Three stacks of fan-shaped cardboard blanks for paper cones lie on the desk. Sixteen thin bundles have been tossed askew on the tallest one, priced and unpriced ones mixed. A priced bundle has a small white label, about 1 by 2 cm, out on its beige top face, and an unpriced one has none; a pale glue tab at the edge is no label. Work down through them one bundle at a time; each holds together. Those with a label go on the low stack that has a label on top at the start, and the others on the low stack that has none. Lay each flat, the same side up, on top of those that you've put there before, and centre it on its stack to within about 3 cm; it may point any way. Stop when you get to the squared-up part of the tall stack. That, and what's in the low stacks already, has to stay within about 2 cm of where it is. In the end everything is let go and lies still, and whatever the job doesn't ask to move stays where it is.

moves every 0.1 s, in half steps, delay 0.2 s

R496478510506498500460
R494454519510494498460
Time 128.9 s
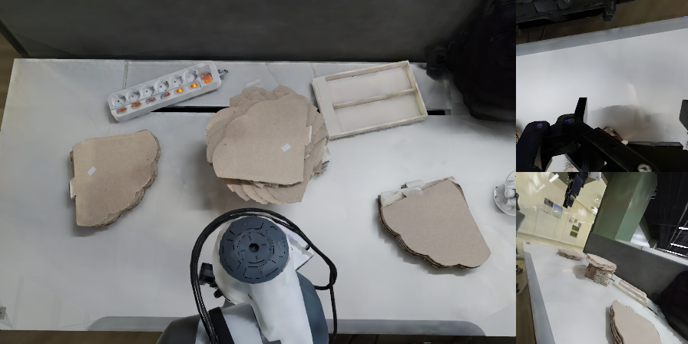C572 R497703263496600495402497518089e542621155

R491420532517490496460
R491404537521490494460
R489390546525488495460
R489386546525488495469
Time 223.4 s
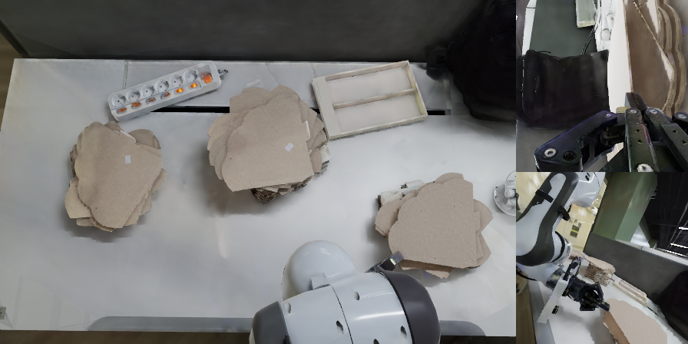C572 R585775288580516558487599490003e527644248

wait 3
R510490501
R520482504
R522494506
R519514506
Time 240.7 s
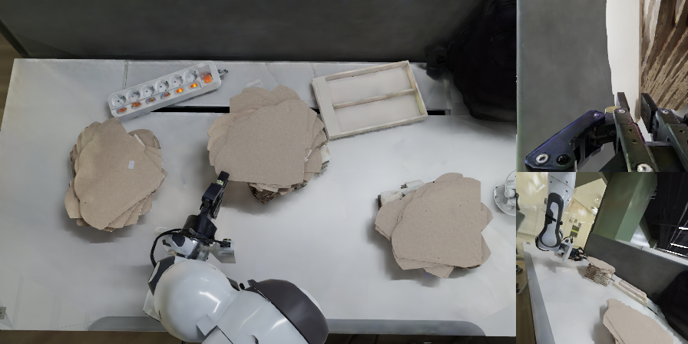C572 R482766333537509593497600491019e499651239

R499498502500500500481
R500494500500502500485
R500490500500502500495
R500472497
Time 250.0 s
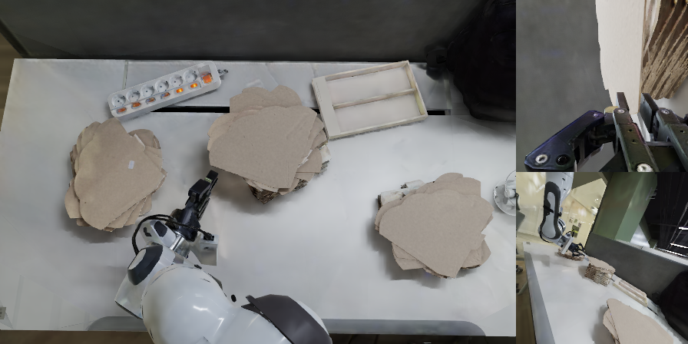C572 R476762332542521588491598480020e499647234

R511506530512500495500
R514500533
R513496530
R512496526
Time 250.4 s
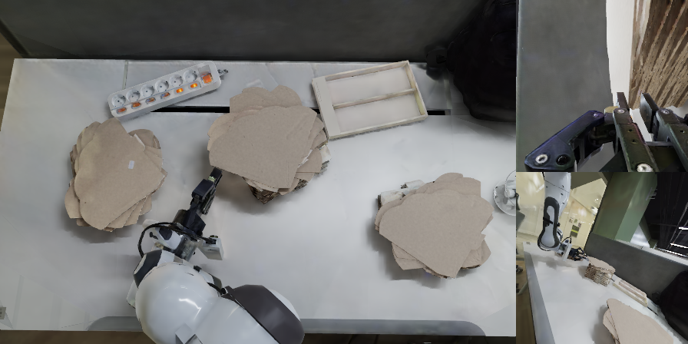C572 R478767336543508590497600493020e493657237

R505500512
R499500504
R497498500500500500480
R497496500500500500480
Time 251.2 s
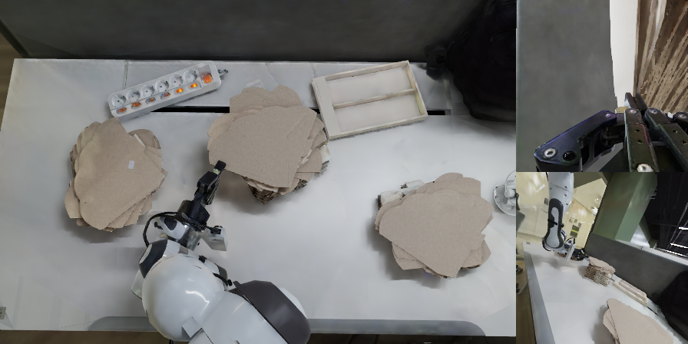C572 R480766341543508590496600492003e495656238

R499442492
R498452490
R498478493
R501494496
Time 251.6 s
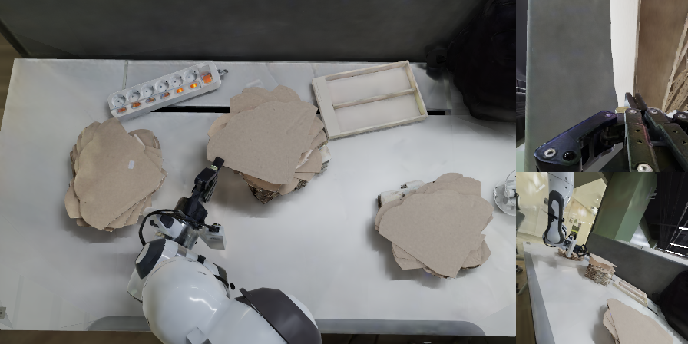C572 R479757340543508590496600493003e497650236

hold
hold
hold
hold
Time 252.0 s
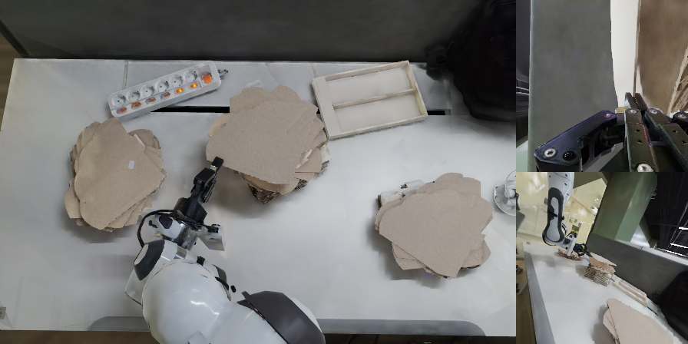C572 R479755339543509590496600492003e498648235

R518496479500506500497
R538496456500508500497
R572496427500512500497
R594498417500514500497
R615502423500518500498
R620504432500516500498
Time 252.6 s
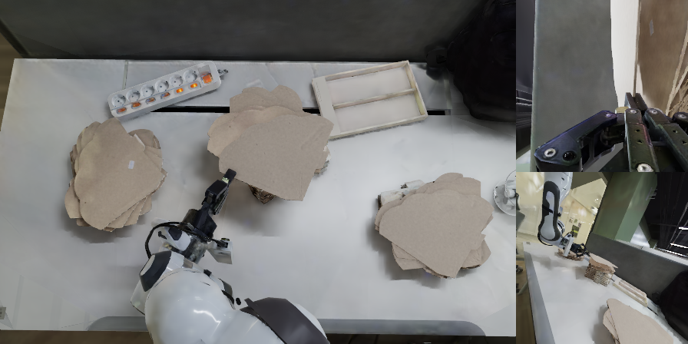C572 R490755330549509587496600492003e500645233

R630508446499516502498
R631510453499516502498
R632512464499516502498
R633516470499514502498
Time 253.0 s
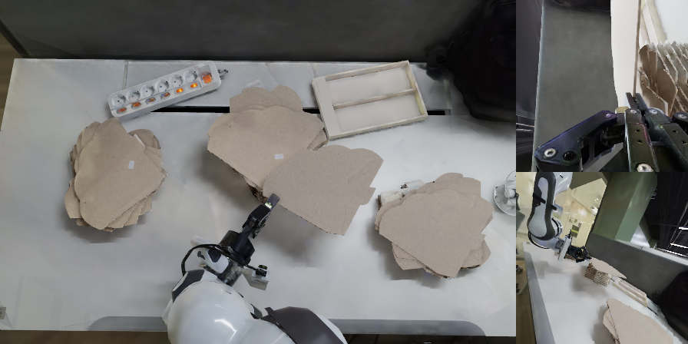C572 R515756317560509580495600493003e505639231

R633518475497514503498
R635516479497514503498
R634518484497512503498
R634522484496512505498
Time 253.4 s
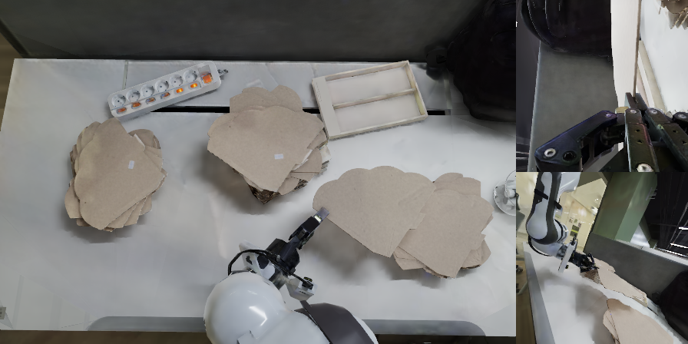C572 R544760310569510572493599492003e512637234

R629534485496512505498
R620540490496512505498
R580554493497508503498
R547558498
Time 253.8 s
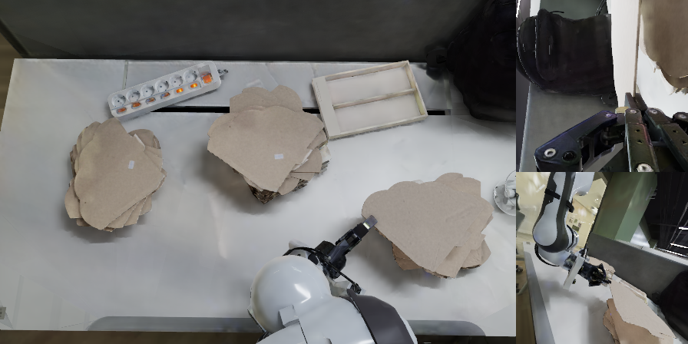C572 R571765306575514564489599491003e519638239

R510542504
R502526501
R497506503
hold
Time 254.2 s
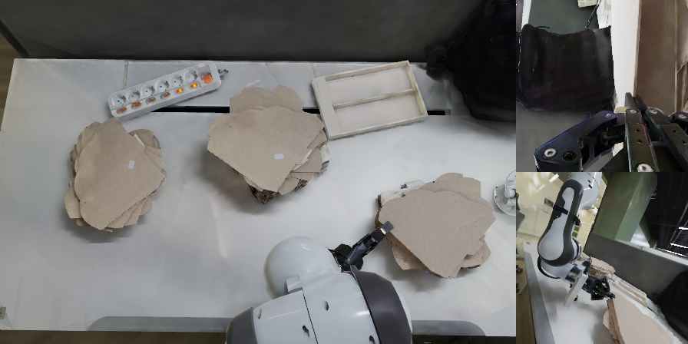C572 R580774306577515562488599490003e520646247

hold
hold
R500504500493500508514
R500508500488500514507
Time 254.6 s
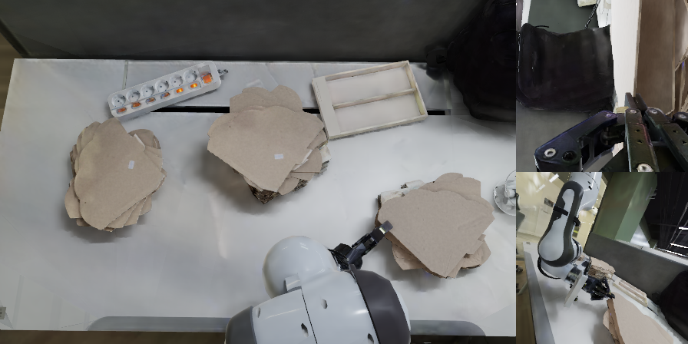C572 R580775306577515562488599490003e520645247

R504508501482500524511
R507510501478500528506
R501508498482500521500
R497504497488500514500
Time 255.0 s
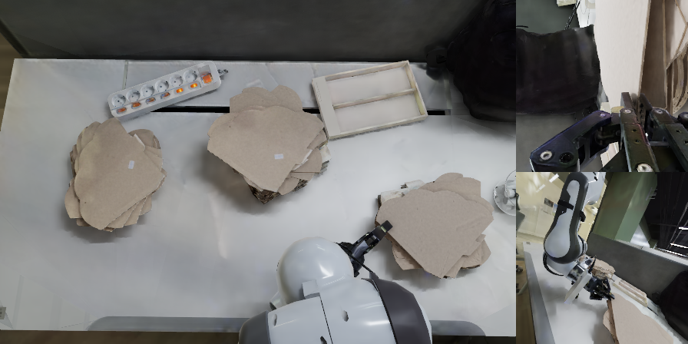C572 R580777306574530560476595482013e524641244

R475504483495498506500
R466498473
R453466475500496500500
R446446482499496502500
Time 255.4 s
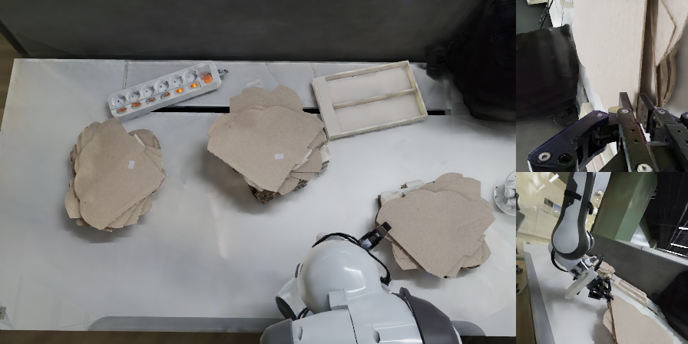C572 R578778304571541557468591474014e529635240

R430416495496490505500
R419402496492486506500
R408394499493484508500
R408398499492484506500
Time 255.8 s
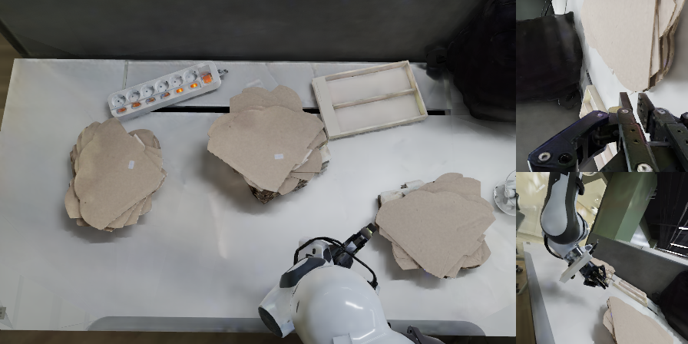C572 R565766303567543561468590471014e531626226

R405402505492482506500
R405404505491482508500
R403404505491482508505
R403406505489482506505
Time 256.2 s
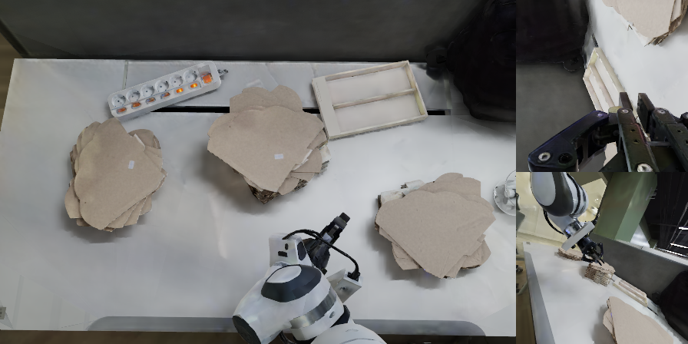C572 R546745304556550566468587462014e540616202

R399410510489480506505
R399410513489480506500
R399412513488480505500
R394414511488480505500
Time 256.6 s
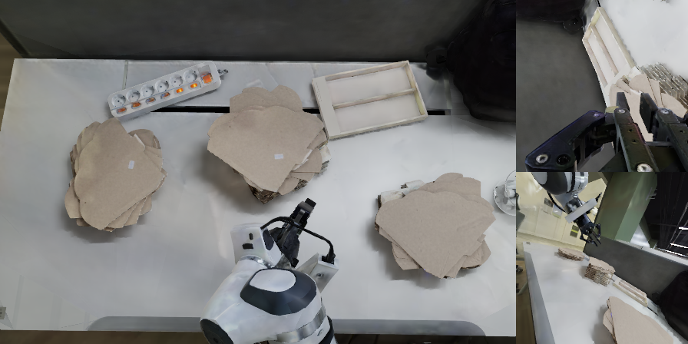C572 R525725306543557570470582452020e548615186

R397420511488480505500
R404428512488480505500
R430450510489486504500
R451464508493490502500
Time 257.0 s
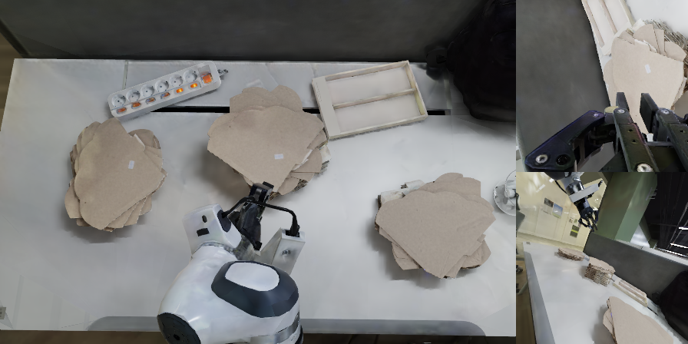C572 R503707309530564571475577442020e551615182

R479490503
R492498501
hold
hold
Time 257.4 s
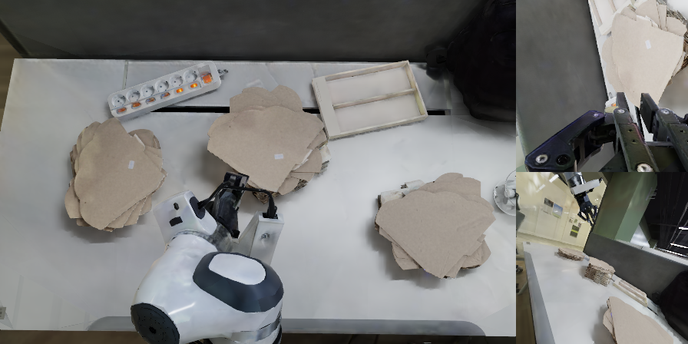C572 R495701310525567570477575437020e551615183

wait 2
R489520509504502498500
R477540520508504497500
R459574538515508495500
R449586549519510493500
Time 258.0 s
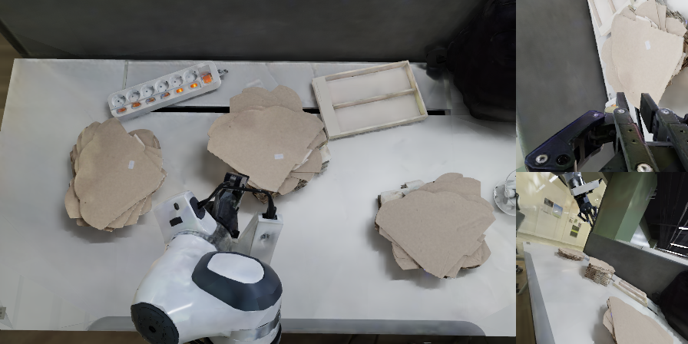C572 R494704311526566571478575438020e549615186

R446598556524510491500
R444598558524508491500
R447600557524508491500
R447600557522510490500
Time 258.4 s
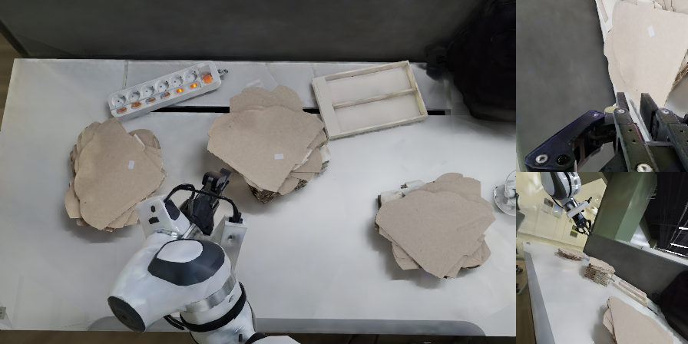C572 R484723320534554577478584450020e531618204

R450600557523510488500
R452602559523508488500
R464598556521506491500
R473592556518506492500
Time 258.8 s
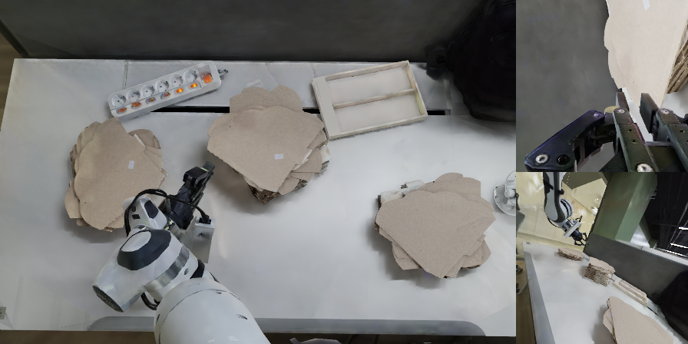C572 R474744331543539581483592465020e510632224

R487562542514504493500
R495544530510502495500
R499514513
R500500506
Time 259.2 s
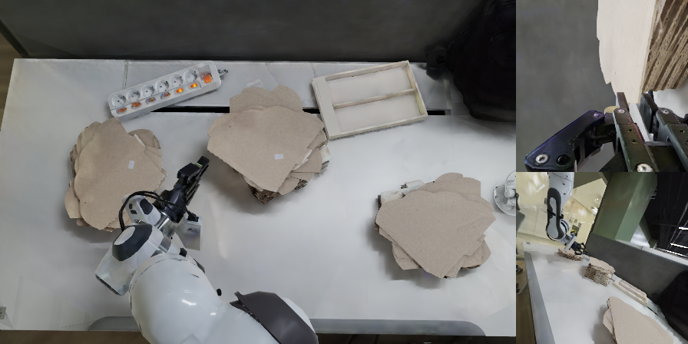C572 R470762340548527583487596476020e496650235

hold
hold
hold
hold
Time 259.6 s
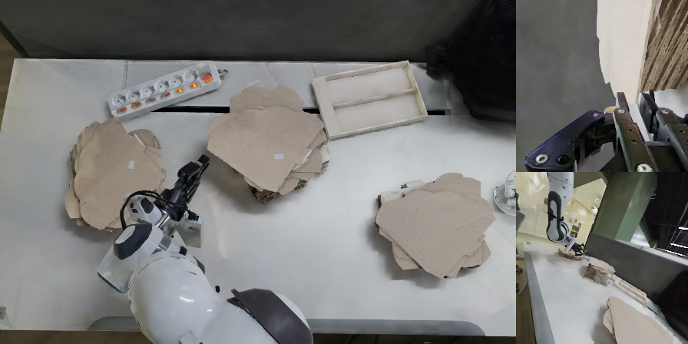C572 R470763341548526584488597477020e494654236

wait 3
R502512504510500495500
R506522508519500490500
R508532515525500487500
R507528522522500487500
R512508532511500494500
R515500534
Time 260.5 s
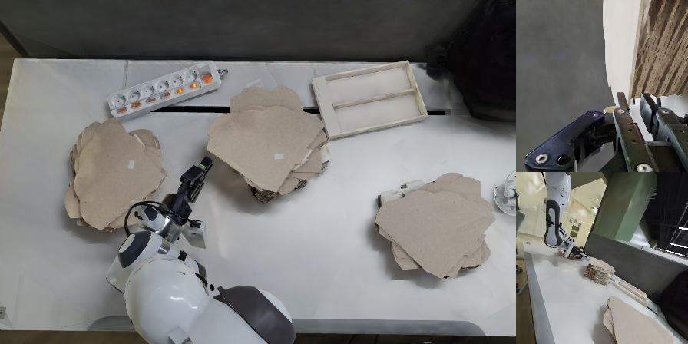C572 R472767343549512586494599489020e490660237

R513496530
R512498526
R505502512
R500500506
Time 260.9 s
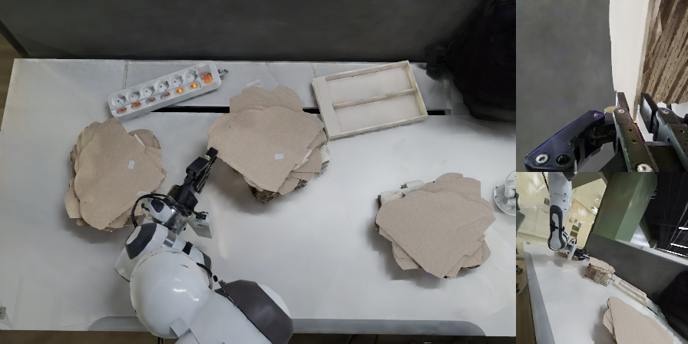C572 R475767349549509586496600492020e490664239

R497500500500500500480
R497498500500500500480
R499494502500500500484
R499490502500500500494
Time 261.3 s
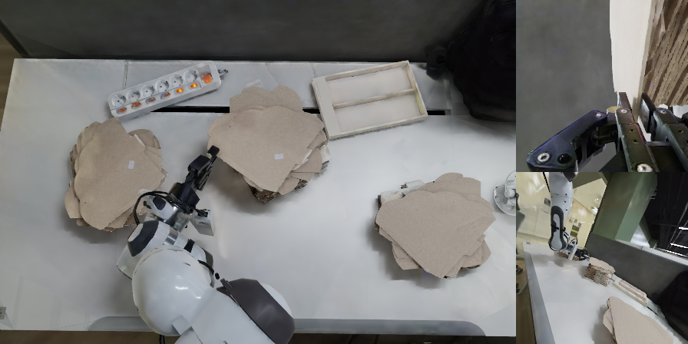C572 R476767350549509587496600492011e490664240

R498472499500500500495
R498454496
R498444493
R498452490
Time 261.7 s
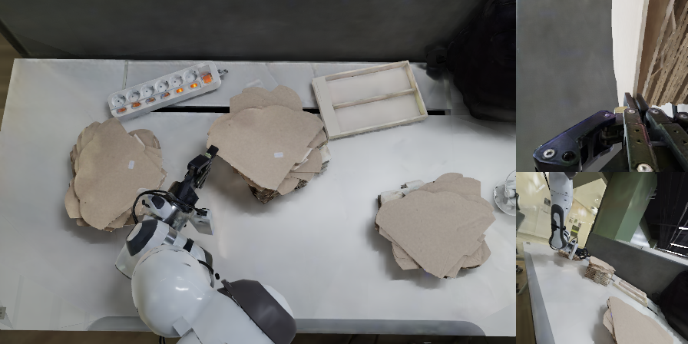C572 R475764350549509587495600492005e491662239

R500478494
R500494497
hold
hold
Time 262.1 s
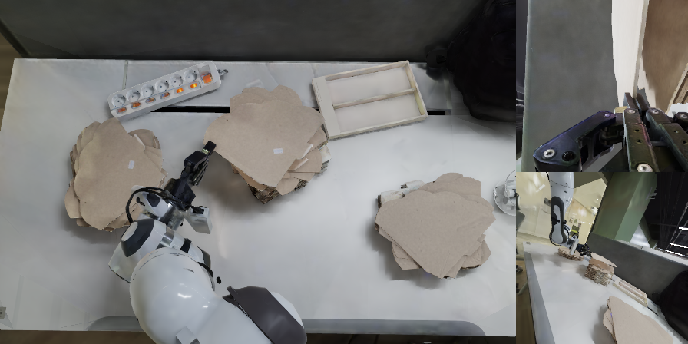C572 R475756349549509587495600492005e493656237

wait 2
R474500490501494498496
R447498478501488498496
R409498461500478500496
R395498451500474500496
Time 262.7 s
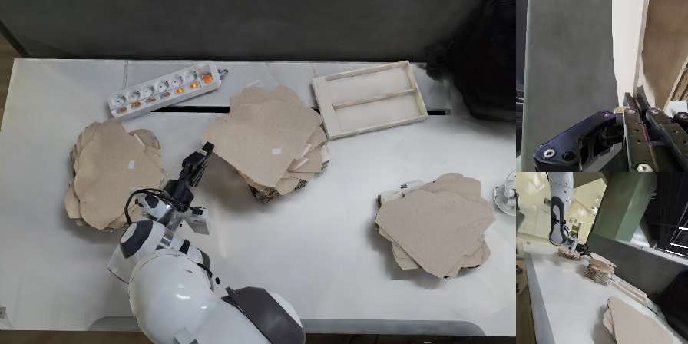C572 R472756348547509588496600492005e492656236

R383500446500470500496
R380504446500472500496
R379510447500470500496
R377512449500470500496
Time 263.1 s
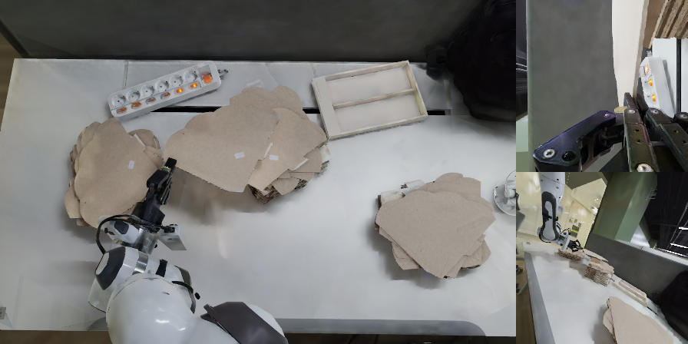C572 R449756337530509595498600491005e488656231

R379516450497470500496
R376514450497470500496
R376514450496470499496
R377518449494470500496
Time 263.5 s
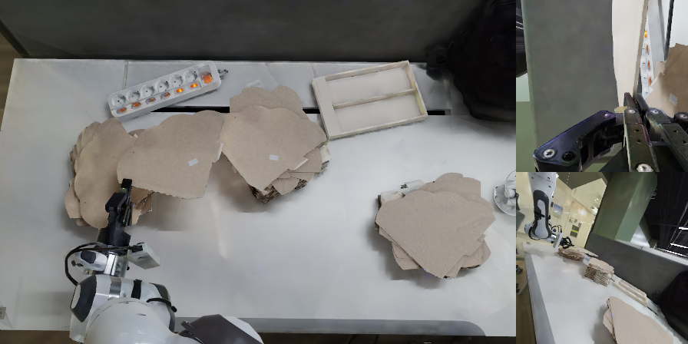C572 R423759326508510599499599490005e484658226

R382528453494472500496
R388534455494472500496
R424550471496482499496
R457554486498490499496
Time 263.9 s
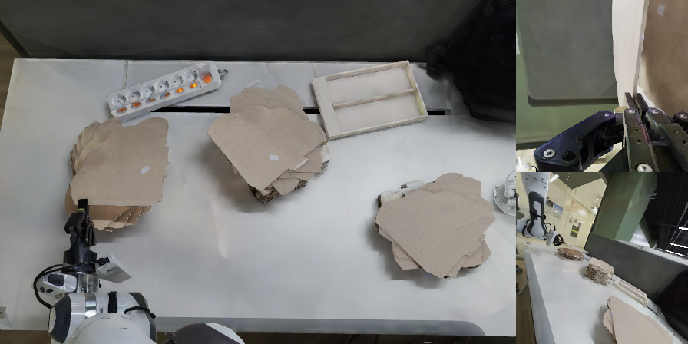C572 R398763315487514598502599486005e480663224

R484540500
R492524501
hold
hold
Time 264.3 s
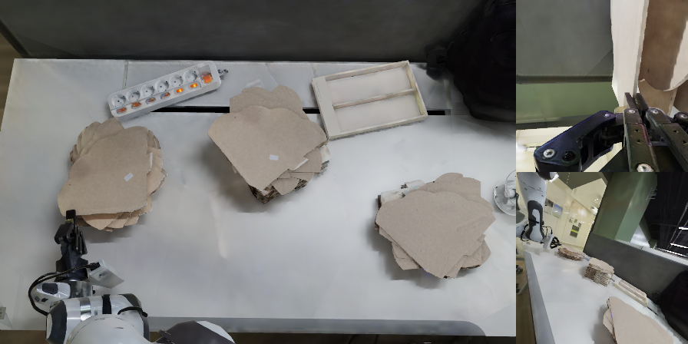C572 R390773311481516597504599485005e476671224

hold
hold
R499502502490500499514
R499504502481500497506
R502506504470500495508
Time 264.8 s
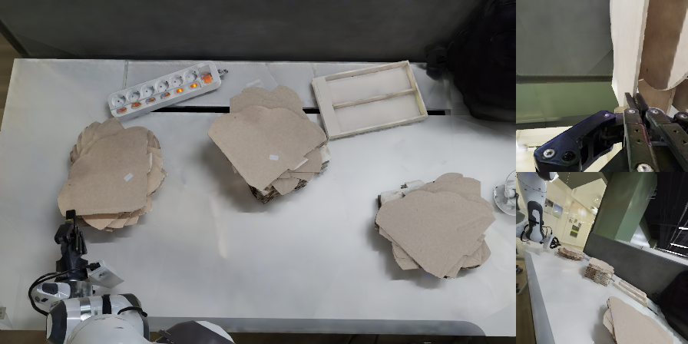C572 R390773311481516597503599484005e476671225

R503506503467500492500
R505510497471500493500
R504506493481500494500
R505504473491500498500
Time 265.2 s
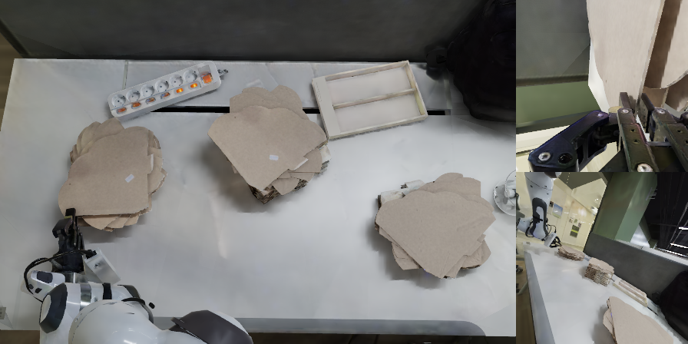C572 R390774312481535592507594466014e480666228

R509498460
R530468465498504499500
R548446481498508499500
R581422499493512499500
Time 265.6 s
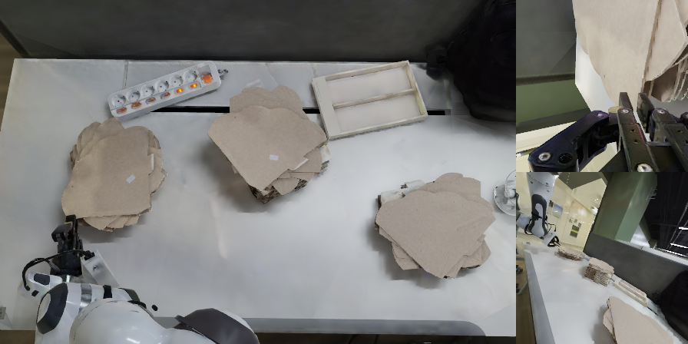C572 R391774307482541589508591460014e483662228

R600414505490514499500
R613412508489516498500
R613410508489516498500
R614418506489516498500
